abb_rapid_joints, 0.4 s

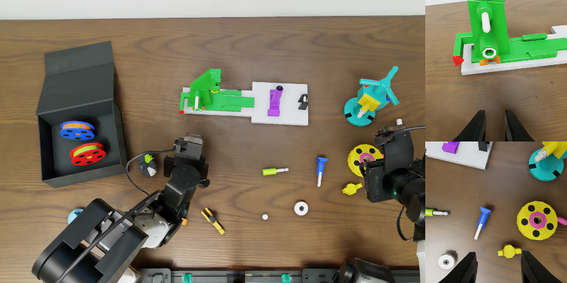R joints -16 52 50 -56 -16 -22, 234 -270 212, 56 11 -82, 19 -98 0, 33. L joints -36 93 15 52 -23 -8, 323 102 84, 90 -15 -41, -19 -98 -5, 14. Camera 42 40 915, 33 2 -94, 0 -100 -2
T_ROB_R: MoveAbsJ [-15.8,52.1,50.3,-56.3,-15.9,-22.2], vmax, fine, tool0;
T_ROB_R: g_MoveTo 33.0;
T_ROB_L: MoveAbsJ [-36.4,92.9,14.8,51.7,-23.4,-8.1], vmax, fine, tool0;
T_ROB_L: g_MoveTo 13.6;

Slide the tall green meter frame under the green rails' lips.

T_ROB_R: g_MoveTo 33.5;
T_ROB_L: MoveAbsJ [-15.8,83.5,23.2,29.0,11.4,5.0], vmax, fine, tool0;
T_ROB_L: g_MoveTo 0.0;
